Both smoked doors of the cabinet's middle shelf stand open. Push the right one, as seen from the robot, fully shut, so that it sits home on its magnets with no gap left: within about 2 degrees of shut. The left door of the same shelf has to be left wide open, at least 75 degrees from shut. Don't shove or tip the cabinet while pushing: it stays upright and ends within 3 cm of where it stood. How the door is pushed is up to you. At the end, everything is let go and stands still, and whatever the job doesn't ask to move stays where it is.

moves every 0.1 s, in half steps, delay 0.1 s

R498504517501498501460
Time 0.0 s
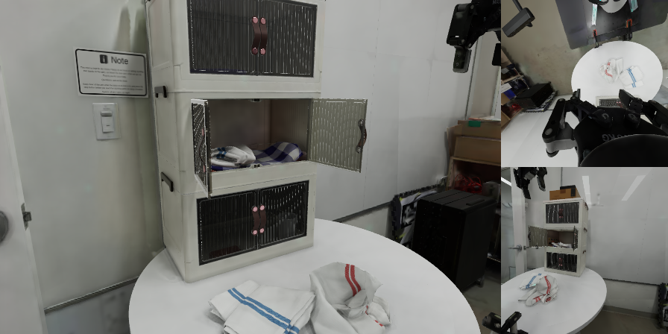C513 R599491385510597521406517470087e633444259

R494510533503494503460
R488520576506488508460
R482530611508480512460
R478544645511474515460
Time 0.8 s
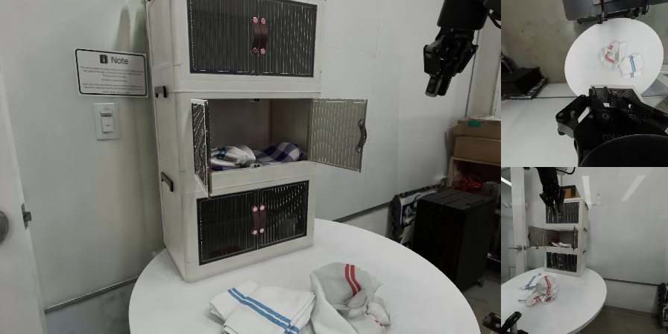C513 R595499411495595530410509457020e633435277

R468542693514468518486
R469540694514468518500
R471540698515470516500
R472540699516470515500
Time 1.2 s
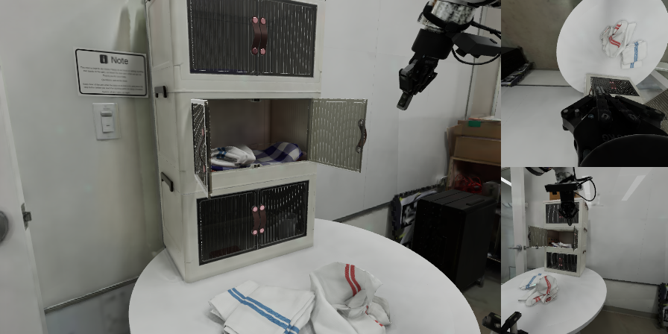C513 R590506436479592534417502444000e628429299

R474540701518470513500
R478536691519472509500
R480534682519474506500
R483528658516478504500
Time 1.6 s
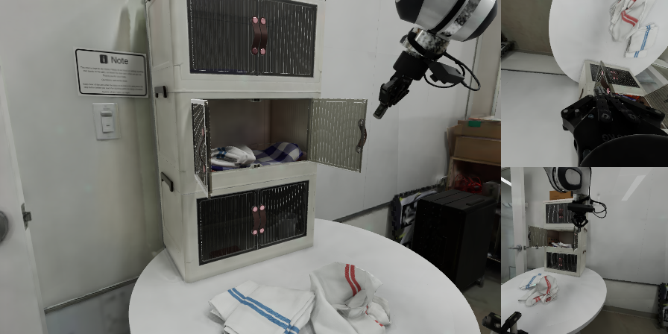C513 R586513463463585537426497433000e614430324

R483524634513478504500
R489516604509482502500
R495508579506484503500
R495500553506488503500
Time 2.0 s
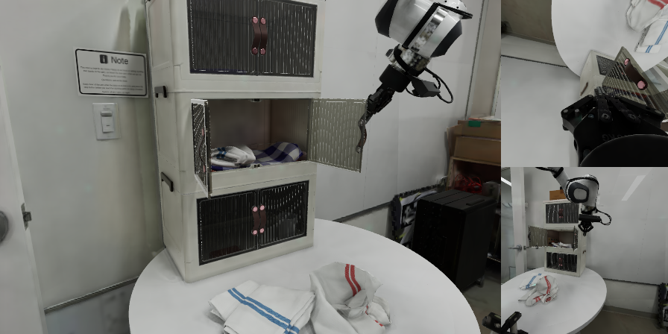C513 R584518478459583538432499427000e602435339

R496492534503492503500
R495488520503494503500
R496486513502494504500
R496488510502496504500
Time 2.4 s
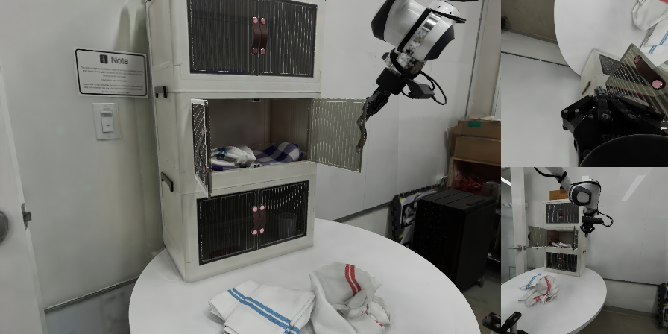C513 R584519481459583537433500426000e600437343

R498490509502496504500
R499494507
R499496504
hold
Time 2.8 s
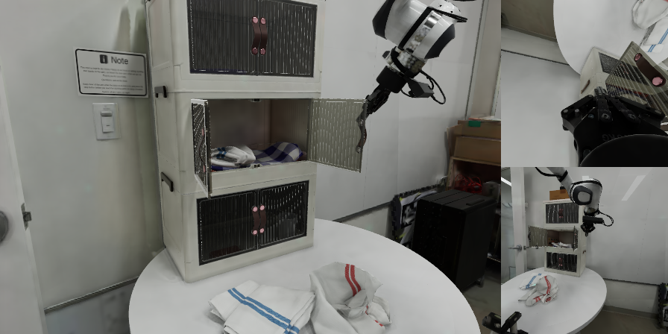C513 R584517482457582537434500425000e600437343

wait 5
R495496487
R490490475
R475480447
R462470420
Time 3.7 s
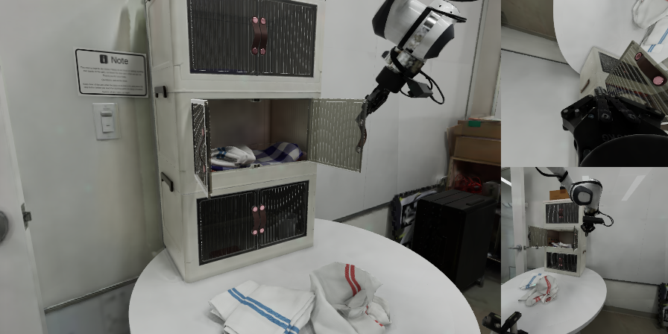C513 R583517482457582537434499424000e600437343

R444462389500506500500
R432458370501508501500
R410464364503510503500
R399474364503510503500
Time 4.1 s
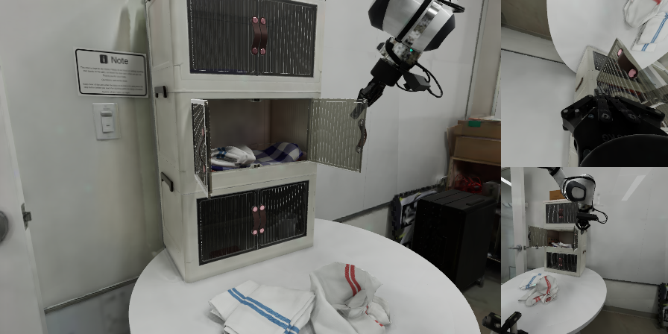C513 R575512472458583537434500425000e604433334

R387486381503514503500
R381496396504516504500
R375502426504518504500
R373506449506520503500
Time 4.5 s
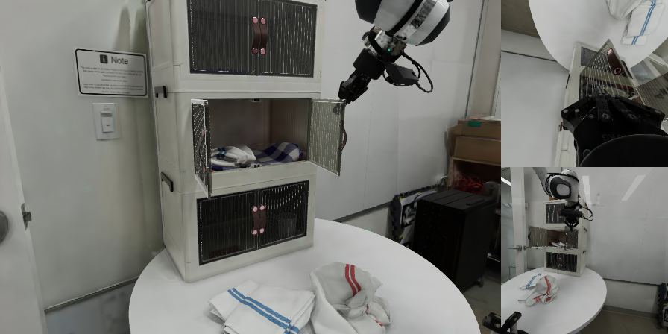C513 R557509459458581540430499428000e610429323

R373506479506524503500
R373506503506526503500
R380508534507528501500
R384506562509530502500
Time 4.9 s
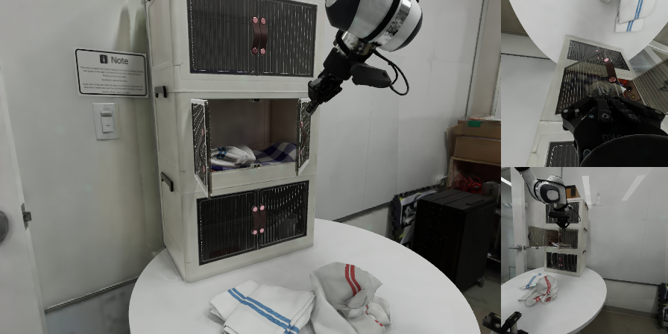C513 R537509455460580545424498435000e606429323

R401504575510528501500
R419504580510526501500
R439502569508520500500
R456498557508516500500
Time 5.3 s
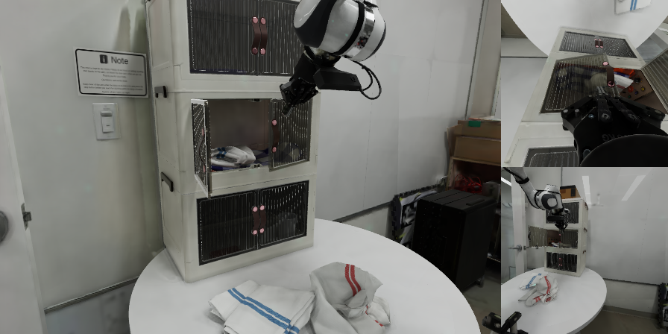C513 R522511464465579551416498446000e595433330

R469494542508512500500
R477490534508510500500
R485488522508508500500
R488488516508506500500
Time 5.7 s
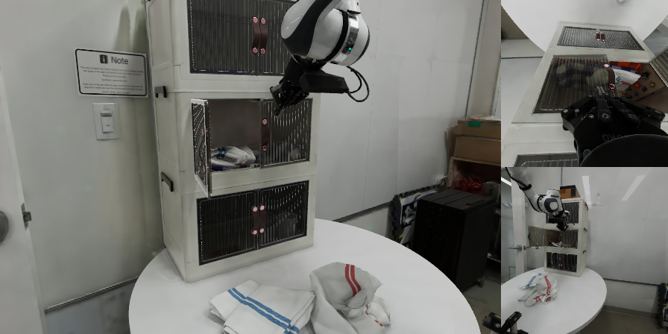C513 R519511468467578553414498449000e591435334

R492490512507504498500
R493492507506504500500
R495492506506504500500
R496494504506504500500
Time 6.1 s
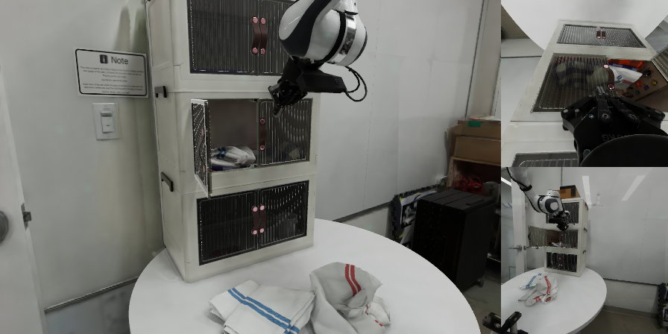C513 R518511469467578553414498450000e590436334

R496494502
R497498500
hold
hold
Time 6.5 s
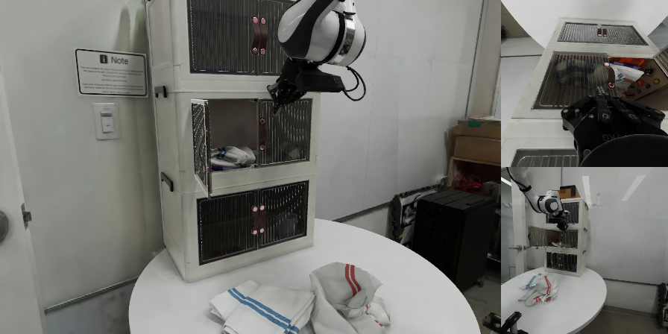C513 R518510470468577555413499451000e589436334

hold
R509494484501500499540
R517488467500500500540
R534476433500500500540
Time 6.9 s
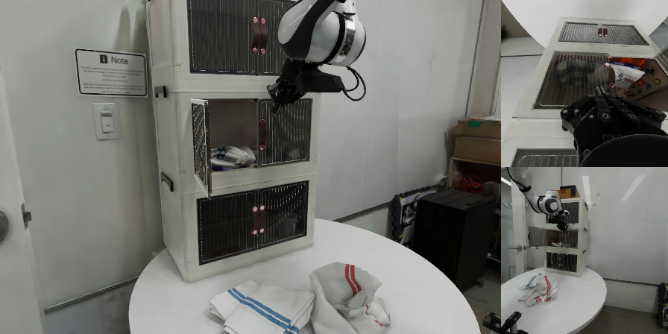C513 R518510470469577556413500451008e590435334

R551464400499498501540
R560460384496498502540
R562462378494496503540
R553470394493496505540
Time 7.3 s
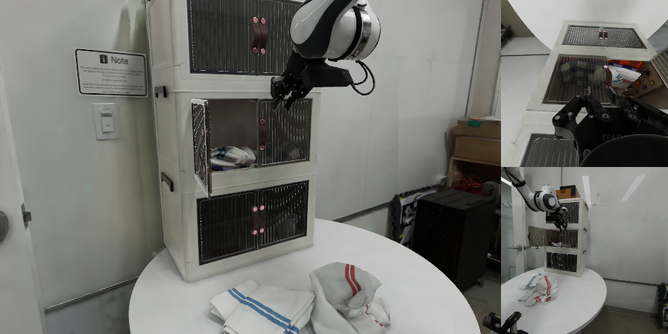C513 R523505461470576558413503452050e598431327

R546482412493498505537
R531492436494498503528
R521500454494498500518
R513502468494498500509
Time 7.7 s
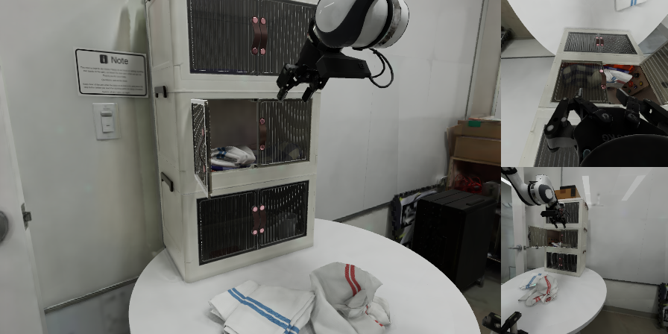C513 R527502454469576558413501451083e606429322

R509504476
R507502477
R508500480
R508498480
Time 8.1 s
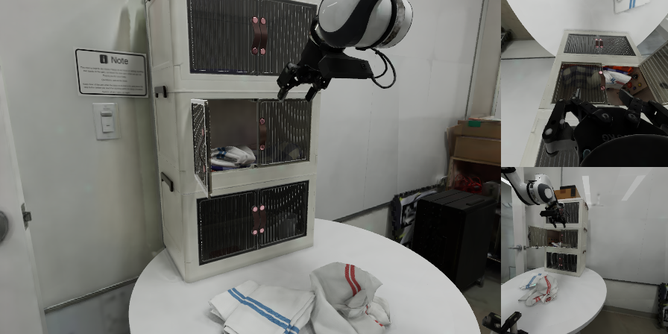C513 R528502452469576557413501451087e608428320

R508498485
R507500490
R507502495
R506502500
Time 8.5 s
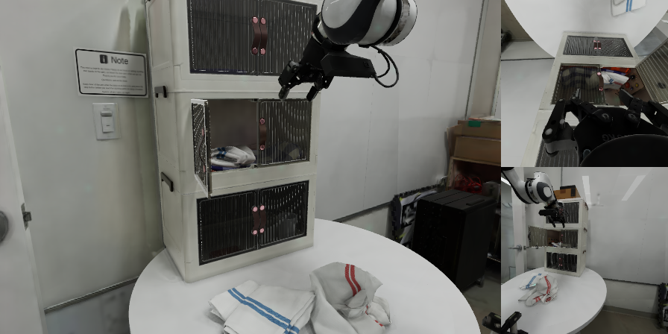C513 R528502450468576556413499451087e609428319

R503502503
R502502504
R499502504
R499500504
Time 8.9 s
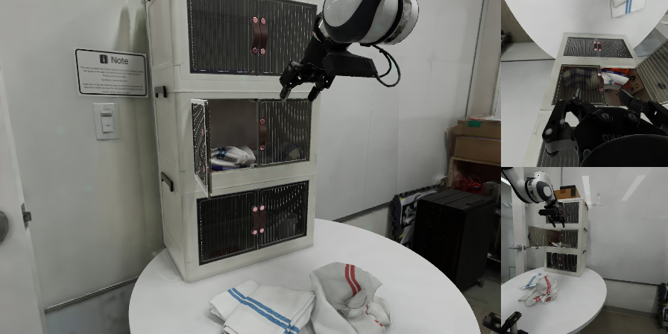C513 R529502450468577555413499451087e610428319

R499500504
R499500504
R499500504
R499500504
R497500503
R497500503
R497500503
R499500504
R499500504
R499500504
R499500504
R497500503
R497500503
R497500503
hold
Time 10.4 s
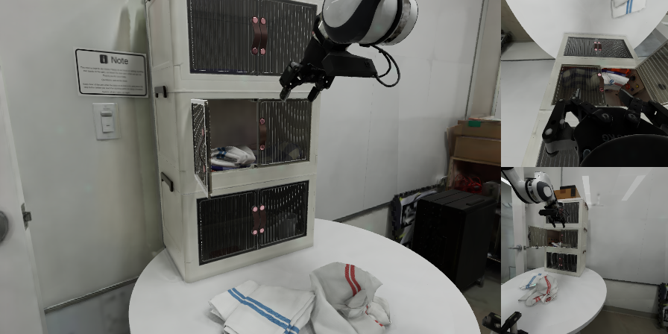C513 R529502450468577555413500451087e609428319

done
